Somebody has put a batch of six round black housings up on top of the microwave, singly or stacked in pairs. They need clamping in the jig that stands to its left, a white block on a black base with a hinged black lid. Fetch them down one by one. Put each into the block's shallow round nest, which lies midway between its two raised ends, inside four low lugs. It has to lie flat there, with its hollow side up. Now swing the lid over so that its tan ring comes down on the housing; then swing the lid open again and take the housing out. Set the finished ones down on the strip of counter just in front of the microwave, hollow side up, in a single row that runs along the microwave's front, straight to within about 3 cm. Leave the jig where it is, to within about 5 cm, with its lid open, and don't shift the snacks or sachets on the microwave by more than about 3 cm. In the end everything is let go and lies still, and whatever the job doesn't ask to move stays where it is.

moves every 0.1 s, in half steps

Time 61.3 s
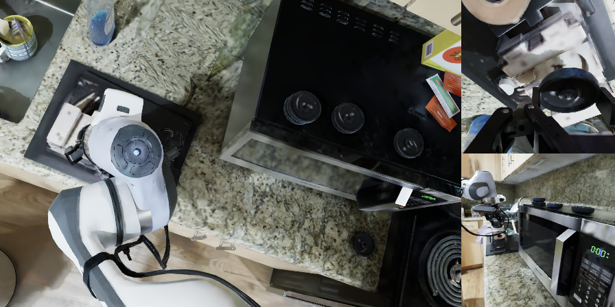C571 R481721308477593530419499441061e542620189

R488536525
R492524524
R494516522
R495508521
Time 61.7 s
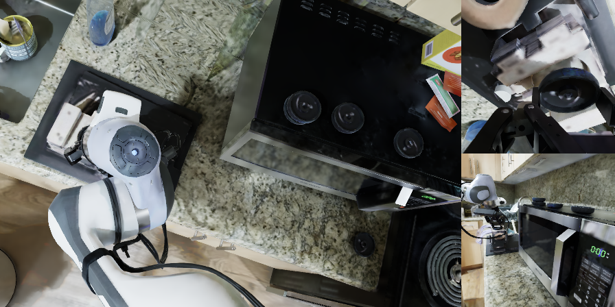C571 R480724309477593529419498441061e541622190

R495504521
R495504521
R495504521
R498506518
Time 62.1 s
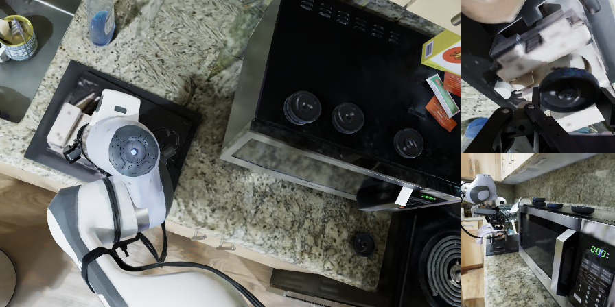C571 R480724310476592530419499441061e541622191

R500506514
R503504509
R501502504
hold
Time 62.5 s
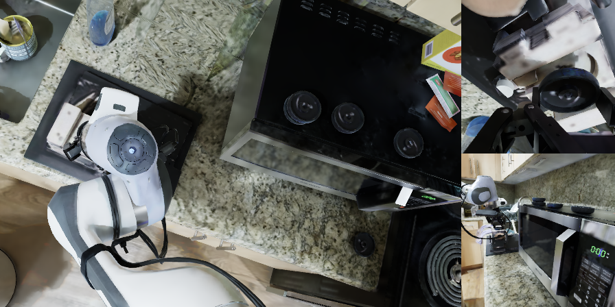C571 R480725311477592531420500440061e541623192

hold
hold
hold
hold
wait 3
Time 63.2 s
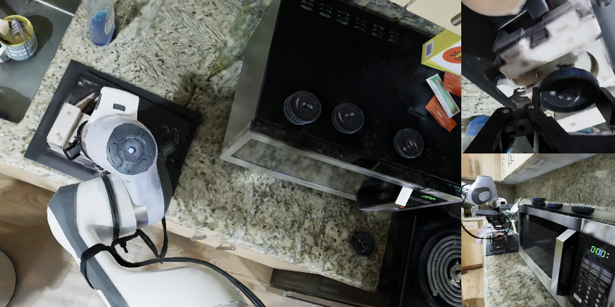C571 R480725312477592532419500441061e541624192

hold
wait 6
R503506497497500497490
R503514497494500494490
R503520497493500496490
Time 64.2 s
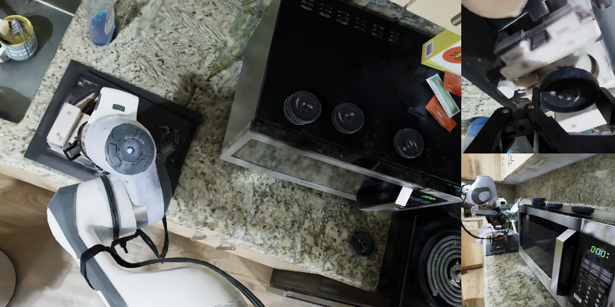C571 R480726311478593531419501441061e540624192

R501522499493498496490
R500522503494498497490
R498522504494500497490
R497520506
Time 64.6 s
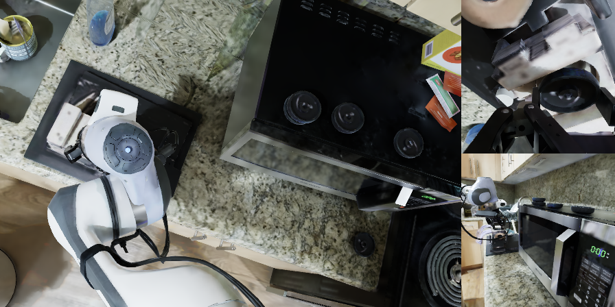C571 R480728310479593529419501441061e540624193

R497520506
R496514507
R497510508
R497508508
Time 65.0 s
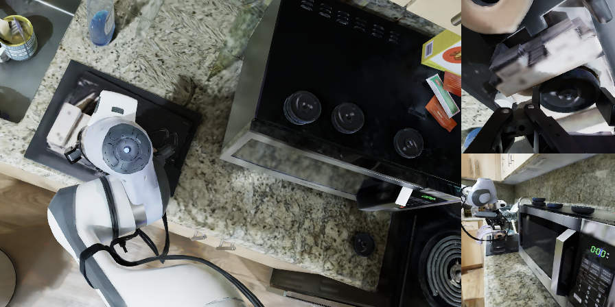C571 R480729310480594529419501441061e540625193

R497506508
R497506508
R497506508
R497504506
R498502504
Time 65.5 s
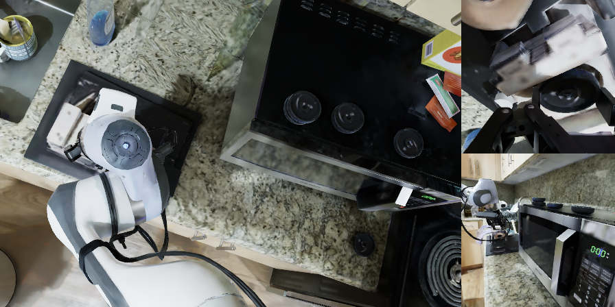C571 R480730311480594528419500441061e540626194

hold
hold
hold
hold
hold
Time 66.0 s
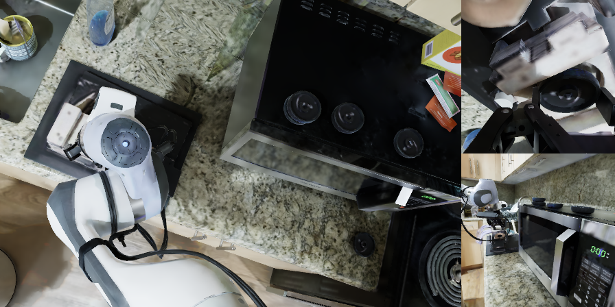C571 R480730311480594528419500441061e539626194

R500500497499500499514
R500500497499500499513
R500498497500500500513
R500498500500500500506
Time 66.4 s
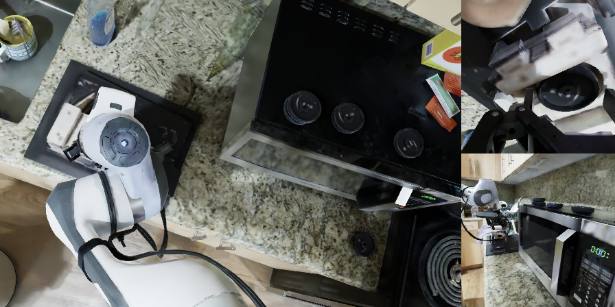C571 R480730311480594527419500441074e539626194

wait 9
R501484499
R501468499
R501446499
R502428496
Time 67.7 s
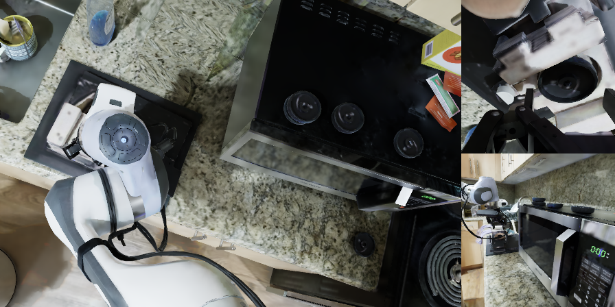C571 R480726312480594528419501441074e539625193

R512426472509494486500
R522430448516488473500
R531450420524482461500
R539466396527478452500
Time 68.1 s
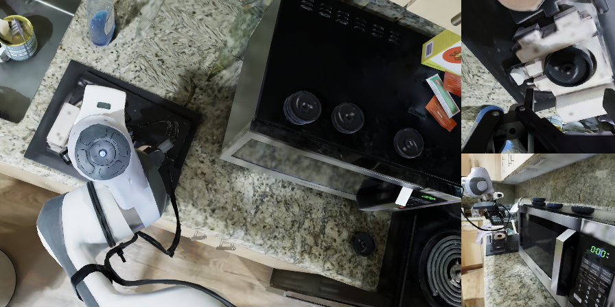C571 R483716308493593535425518437074e539619186

R549482387531476448500
R556494388534476448500
R562510394534474451500
R566522398532472453500
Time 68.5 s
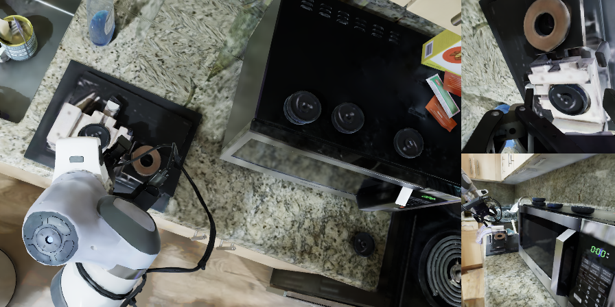C571 R491715295517584551443551435074e540612173

R566532404531472454500
R564538408529472453500
R563542424528472451500
R561546439527474450500
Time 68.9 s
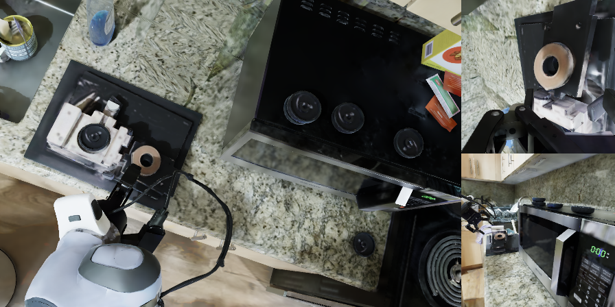C571 R502720286530567568469574440074e541609167

R553550466524476455500
R547556488521478461500
R532556505512486475500
R519556515505492485500
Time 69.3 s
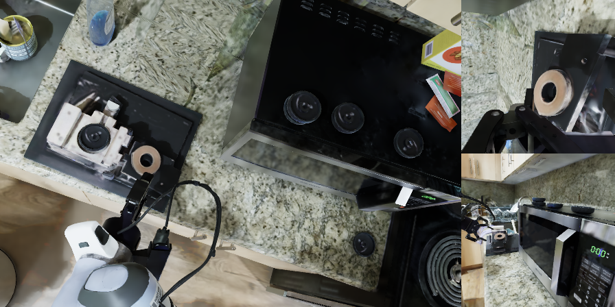C571 R510726285535552578490585448074e540610169

R507550516499496493500
R500542517
R494532511
R493526504
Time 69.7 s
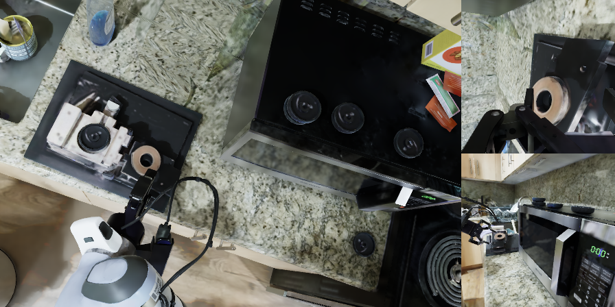C571 R512729288536550579492586449074e538612172

R492522500
R492520497
R493520496
R492520494
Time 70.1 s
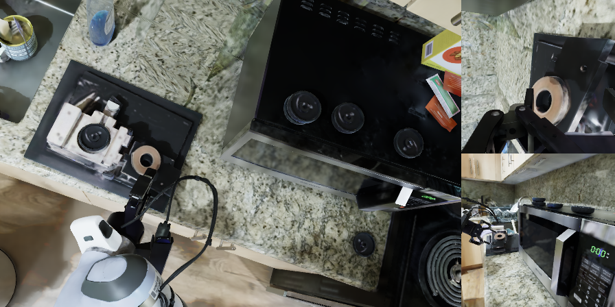C571 R512730288536550579492586449074e538612173

R492518494
R493514496
R492508497
R493502498
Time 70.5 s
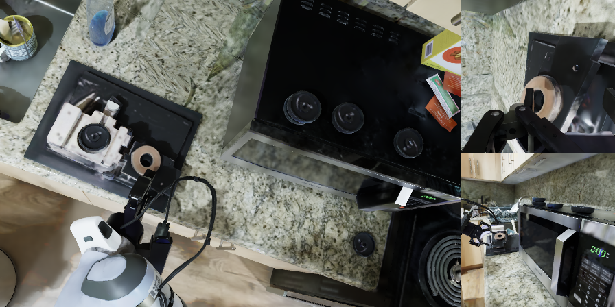C571 R511732288535551578493585448074e537613174

R494500500
hold
hold
hold
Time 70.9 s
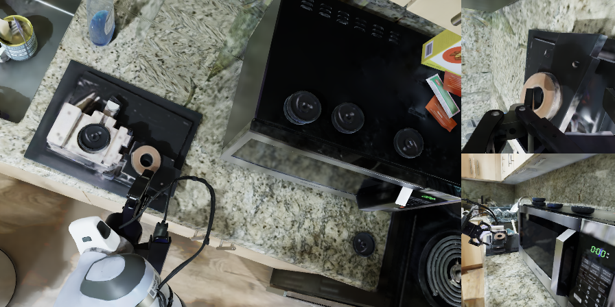C571 R511732288535552578492585448074e537613174

hold
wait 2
R504506504500500500483
R507514507500498500483
R510514516500498500487
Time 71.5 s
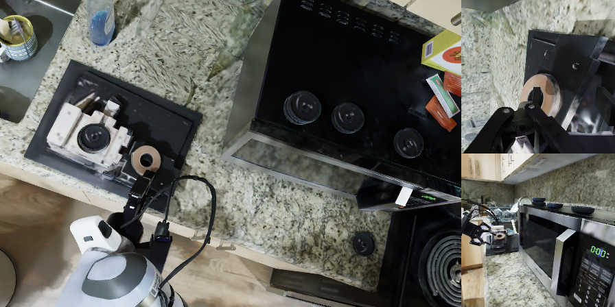C571 R511732288534552578493585447058e537613174

R511514523
R512508530
R511506534
R509488527496494490500
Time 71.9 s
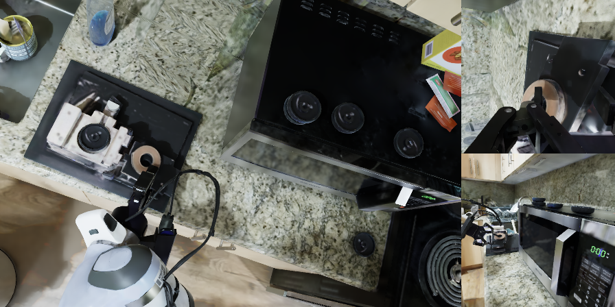C571 R513733292534552579493585447057e537614176

R509472519492488480500
R507448507485478467500
R510424504483474459500
R503394506478470451500
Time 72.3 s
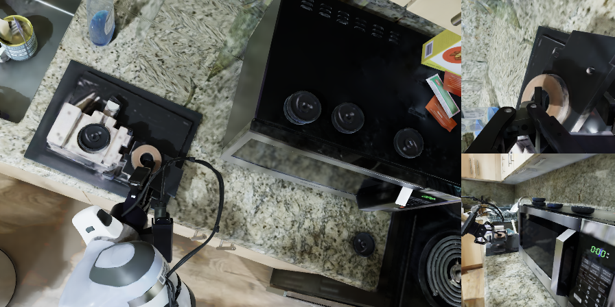C571 R512730293533552579512580442057e538613175

R496376504476466446500
R476372507470458434500
R459378509466452424500
R442400511464446416500
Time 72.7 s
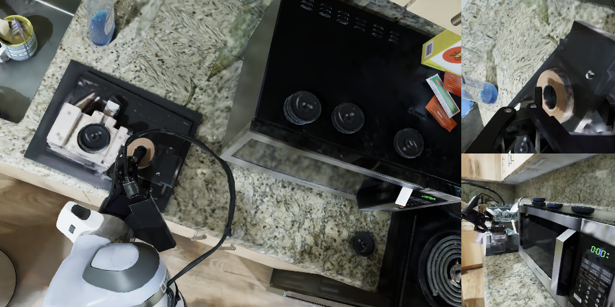C571 R507714295532553578550561438057e541610169

R433420511461442410500
R430446511458442407500
R429462510457442406500
R436480517457440406500
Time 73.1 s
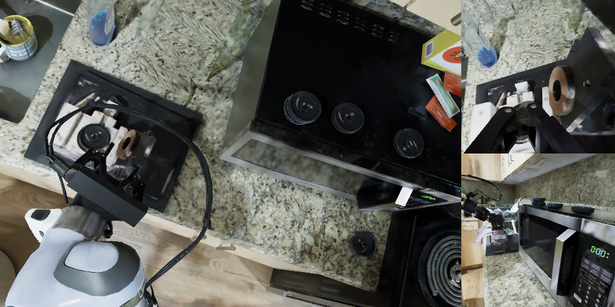C571 R496704297531554578587517454057e540610168

R440496524457440406500
R447508531457440406500
R450514534457440406500
R444520534457440406500
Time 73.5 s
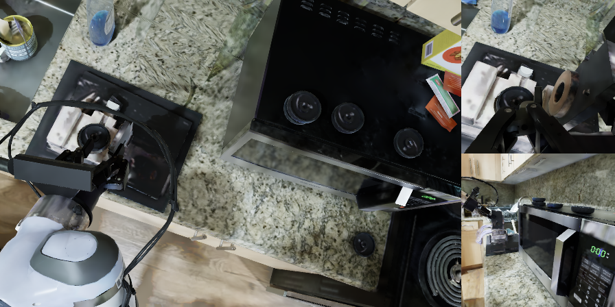C571 R488704301530555578593466487057e536612172

R440522533457440406500
R441530528461446413500
R444538526464450419500
R451544522469458430500
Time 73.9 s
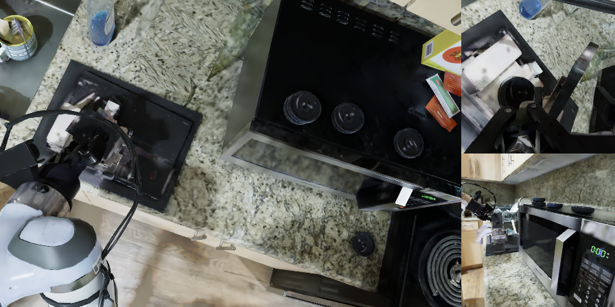C571 R480707306530555578569431522057e531617178

R457546516472464439500
R467542512476472449500
R476538509478476454500
R483532505482480461500
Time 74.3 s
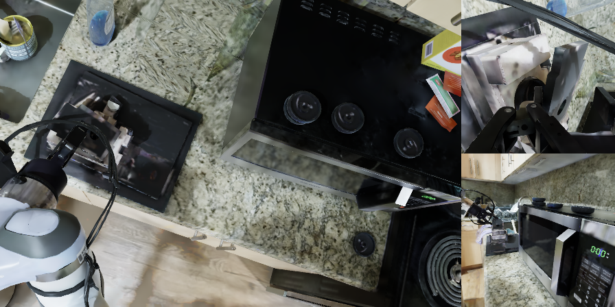C571 R474714308530556577545420540057e527622183

R487528504485484464500
R493526501488486467500
R496522501488488470500
R497520500491490473500
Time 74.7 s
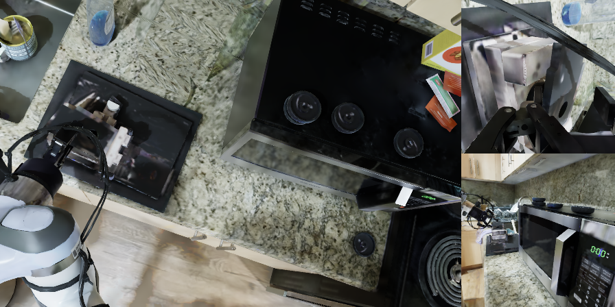C571 R472719309530557577531418549057e525624186

R499516501492492477500
R501512499496496482500
R503508497497500486500
R503504494500502489500
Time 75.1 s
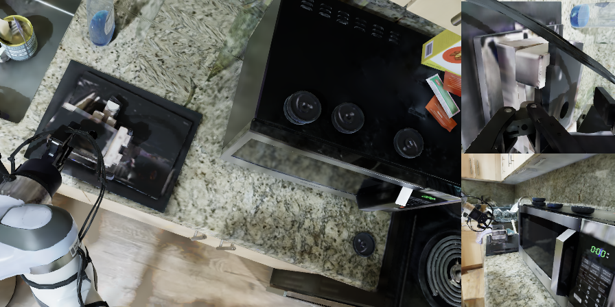C571 R472722309530558576525418552057e524626187

R503502494502502490500
R503500494500502492500
R502498493500502492500
R499498493502502493500
R500500492502502493500
R499500493502502493500
R499500493502500493500
R499500493502502493500
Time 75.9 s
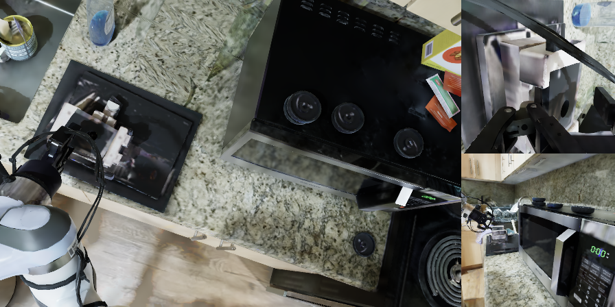C571 R472723309531557576524418552057e524626187

R500500492502502493500
R500500492502502493500
R499500493
hold
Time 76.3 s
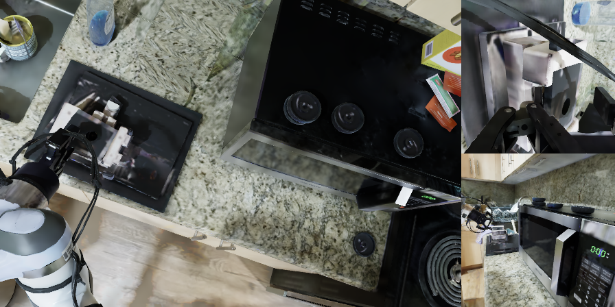C571 R471723308533556576523417551057e523626187

hold
R504500504
R504500504
hold
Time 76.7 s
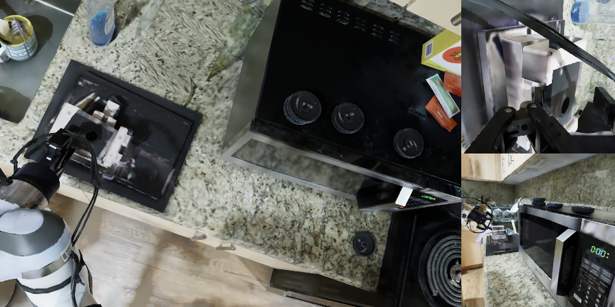C571 R472723308534556576522417551057e523626187

hold
hold
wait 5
R501500504
R504500507
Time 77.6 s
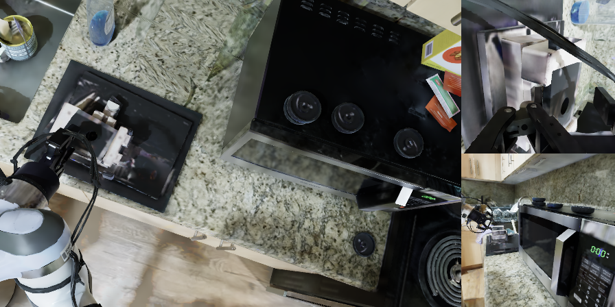C571 R472723308534555576522417551057e523627187

R505498511
R505498514
R507490519
R509482521
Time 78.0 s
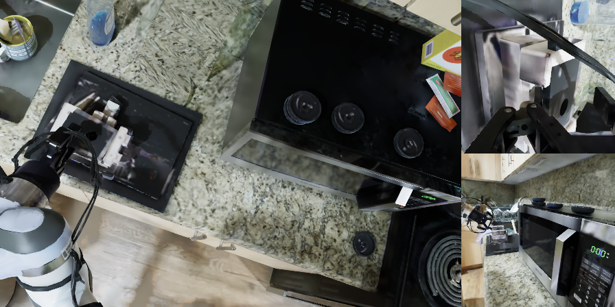C571 R472723309534555576521417551057e523627187

R515468522504506513500
R521454522508514523500
R534436512517532547500
R545422498527546566500
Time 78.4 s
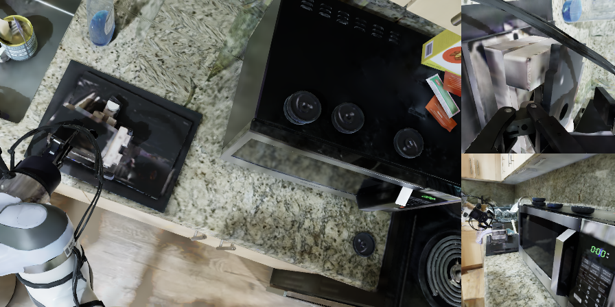C571 R473719310533555576535418545057e524626186

R558416483532556580500
R570416466536562587500
R579432452538566591500
R582448441538568594500
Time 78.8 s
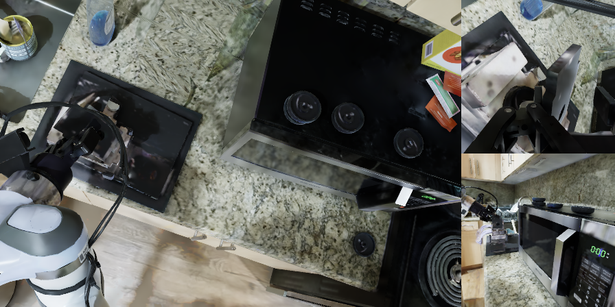C571 R480709309534554577575435513057e529620181

R579466435537568597500
R575478434539566598500
R572488437540566597500
R569492439542566596500
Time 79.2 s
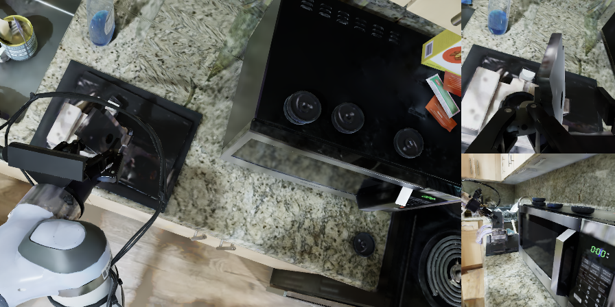C571 R489705303534555576594478474057e534614175

R578500448543566594500
R584506455545564596500
R594520460545564596500
R598532461545564596500
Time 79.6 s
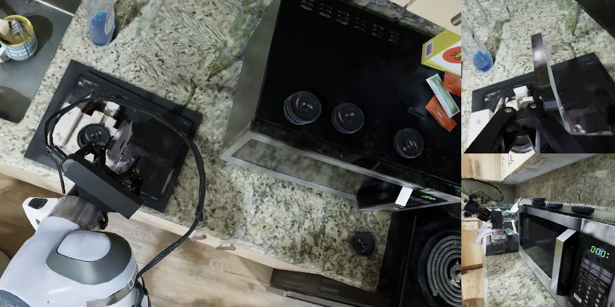C571 R500707299535553577578528445057e538611171

R591548460543560594500
R583560459542558590500
R562568460536548579500
R546570464531540567500
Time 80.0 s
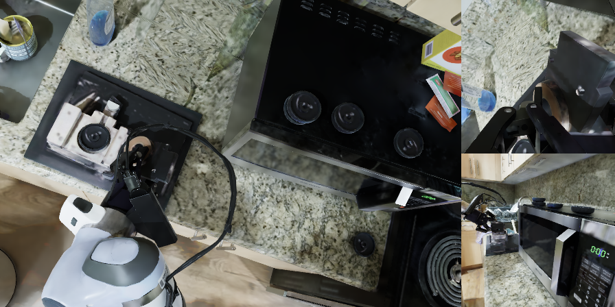C571 R512717296536552578541566437057e541611171

R526568472527534557500
R513564482523530550500
R503558486523530550500
R499550487524530551500
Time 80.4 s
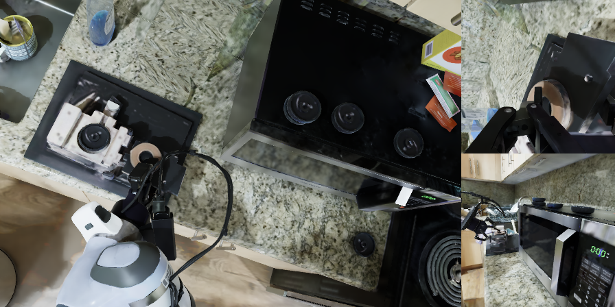C571 R514727293535552578512580441057e539612174

R493538481522524543500
R489526474516518531500
R484512463511510520500
R484502454508506511500
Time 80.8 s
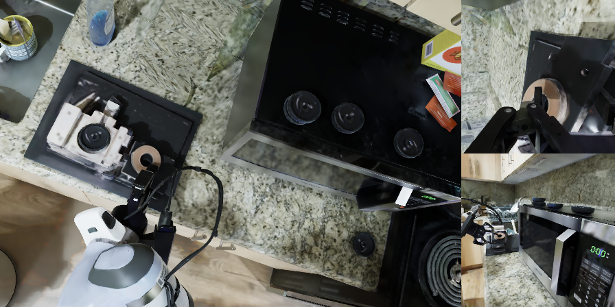C571 R512733291534553578495583445057e538613175

R477480444504506513500
R473460437498508516500
R462430443488516531500
R452408449478522543500
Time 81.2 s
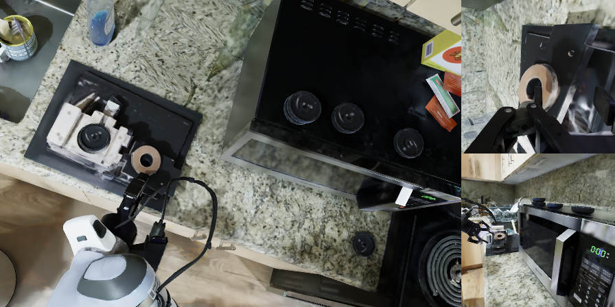C571 R506729285533559574484581443057e539611172

R441408482471524553500
R435416513468524559500
R433436542468524562500
R429456562465526561500
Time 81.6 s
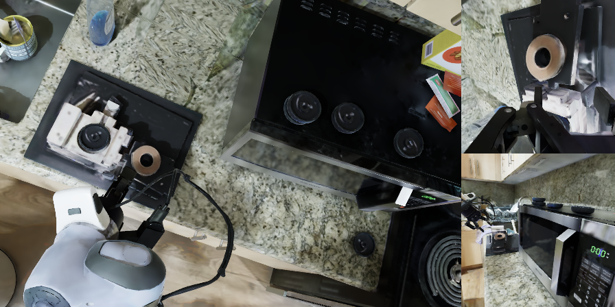C571 R497716287522578559454561435057e542609167

R428476575465526561500
R422490583465524561500
R427516589466522560500
R437536593466522557500
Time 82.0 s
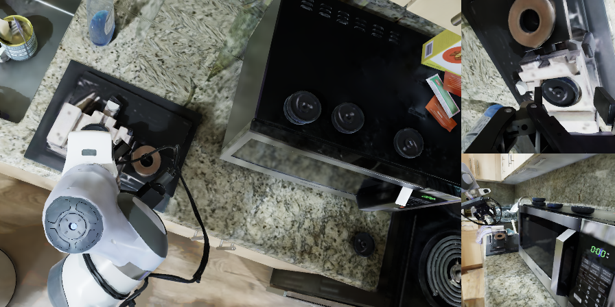C571 R487713297501591541431531435057e541613175

R450548589471520550500
R459552584474518545500
R466542563478514535500
R469530546482510528500
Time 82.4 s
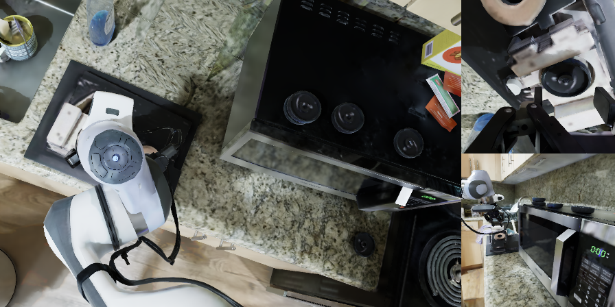C571 R483721309485594531421508439057e540620188

R477514525487506518500
R481502509491504511500
R487494498493502507500
R490492493494502506500
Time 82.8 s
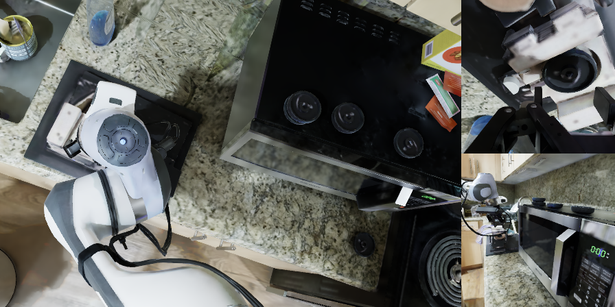C571 R481722312482594530420503440057e540623192

R493494493494502506500
R496496493496502504500
R499498493
R500498494
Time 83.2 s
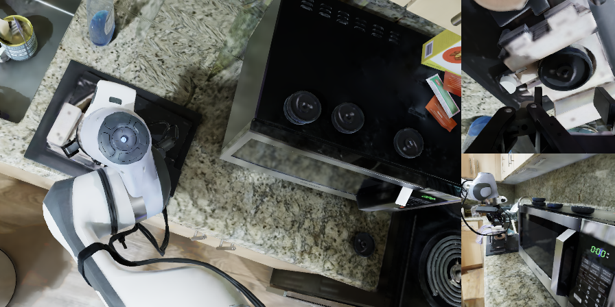C571 R480722311480594528419501441057e540623192

R502498496
hold
hold
hold
hold
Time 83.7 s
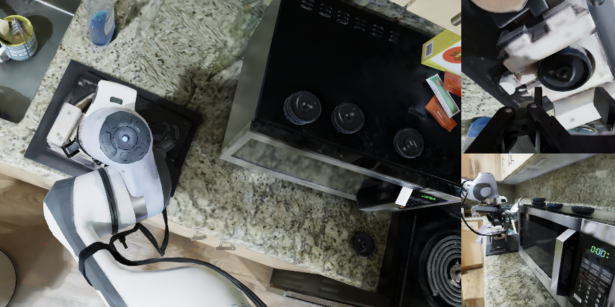C571 R480722311480594528419500441057e541623192

R500508500500498500517
R500518503500498500517
R498528504500500500513
R498536504
